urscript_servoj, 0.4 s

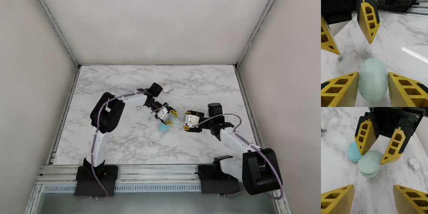R joints 12 65 24 -6 -41 -68, 250 -147 105, 40 73 -55, 88 -13 46, 55. L joints -36 125 85 -32 62 100, 266 -84 88, -42 -79 -44, -67 60 -45, 40. Camera -167 -6 951, 51 -1 -86, -1 -100 1
servoj([0.2017, 1.1308, 0.4181, -0.0982, -0.7112, -1.1925]) # right
rq_move(105) # right
servoj([-0.6288, 2.1838, 1.4818, -0.5515, 1.0790, 1.7385]) # left
rq_move(148) # left

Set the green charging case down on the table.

servoj([0.2017, 1.1308, 0.4181, -0.0982, -0.7067, -1.1925]) # right
rq_move(102) # right
servoj([-0.6271, 2.1581, 1.4877, -0.5411, 1.0598, 1.7372]) # left
rq_move(161) # left
